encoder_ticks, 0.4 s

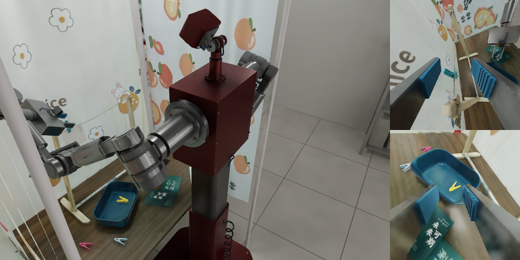R joints 109 -111 47 65 10 -49 151, 360 59 156, 35 61 -71, 92 -37 14, 36. L joints -146 -79 97 -71 -67 99 84, 541 228 493, 17 -79 -59, -90 12 -41, 46. Camera -437 756 1142, 46 -68 -58, -83 -56 0
3284,782,2582,2783,2166,1490,3765,36,388,1155,3156,1246,1281,3178,2998,46

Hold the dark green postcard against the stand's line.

3099,764,2710,2693,2078,1666,3744,36,388,1155,3156,1246,1281,3178,2998,46
